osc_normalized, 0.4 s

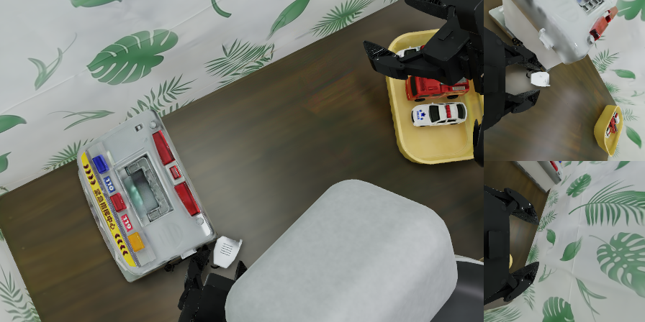R 380 -329 242, 79 23 -58, 28 -96 0, 92. L 188 66 31, 48 -48 -73, -76 -65 -7, 51. Camera 155 49 1144, 15 -9 -98, -50 -87 0

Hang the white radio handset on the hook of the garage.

[0.000, 0.000, 0.000, 0.000, 0.000, 0.000, -1.00, 0.039, -0.034, -0.052, 0.000, 0.000, 0.000, -0.12]
